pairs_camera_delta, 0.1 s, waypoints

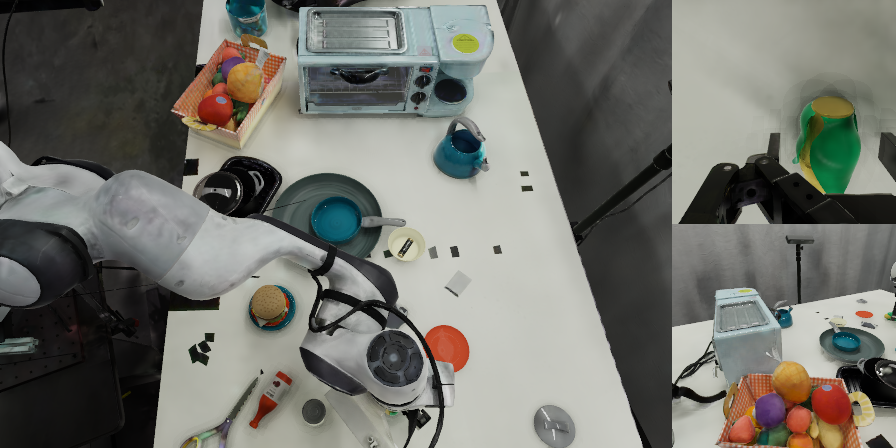R 115 328 856, 12 48 87, -63 -64 44, 74. Camera 935, 1 -46 -89

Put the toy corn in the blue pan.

position x=+2 y=+0 z=-3 rotation rx=+0.0 ry=+0.4 rz=+0.0 grip=-1
